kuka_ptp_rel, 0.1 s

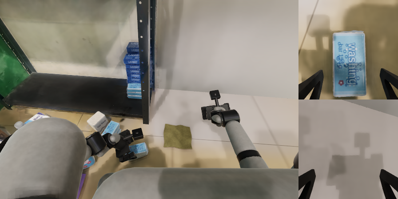R joints 6 15 0 -95 -1 39 -1, 584 -287 30, 73 -13 -68, 3 -97 22, 89. L joints 13 55 -24 -121 -11 28 -46, 372 138 -6, 12 -48 -87, -96 -26 1, 82. Torso joints 13. Base. Camera 64 58 662, 69 0 -73, 1 -100 0

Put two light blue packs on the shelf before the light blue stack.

L: PTP_REL {A1 -0.08, A2 -1.58, A3 -0.28, A4 2.39, A5 -1.05, A6 -1.54, A7 0.00}
L: GRIP(81.4)
